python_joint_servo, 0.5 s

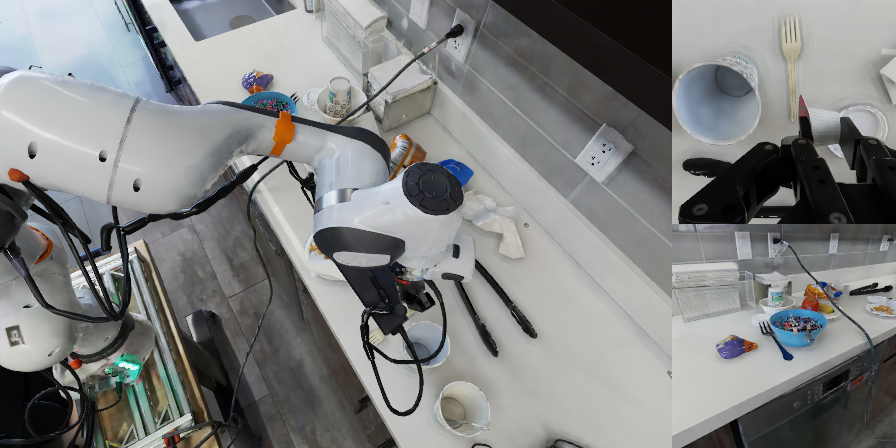R joints -3 10 -25 -109 7 121 -35, 544 -270 185, 4 1 -100, -5 100 1, 26. Camera 313 -444 880, 25 44 -86, 87 -49 0
arm.servo_j([-0.053, 0.176, -0.442, -1.909, 0.121, 2.110, -0.604])
arm.gripper.move(0.026)

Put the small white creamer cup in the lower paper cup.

arm.servo_j([-0.195, 0.391, -0.461, -1.653, 0.204, 2.012, -0.709])
arm.gripper.move(0.010)
